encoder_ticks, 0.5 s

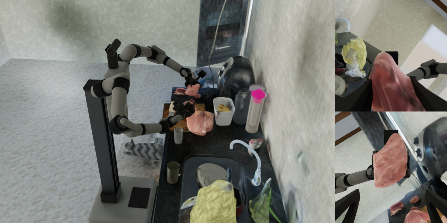R joints -28 63 -54 -118 90 -15 -46, 431 -17 390, 30 89 34, 83 -7 -55, 84. L joints -47 56 -53 -99 92 10 -62, 464 43 437, 6 -98 19, -83 6 55, 44. Camera 504 -1525 1339, -10 82 -56, 99 13 0
1731,2766,1431,711,3075,1872,1525,84,1508,2682,1443,921,3097,2163,1340,44

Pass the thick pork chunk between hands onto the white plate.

1697,2662,1435,736,3048,1900,1596,85,1508,2682,1443,921,3097,2163,1340,0
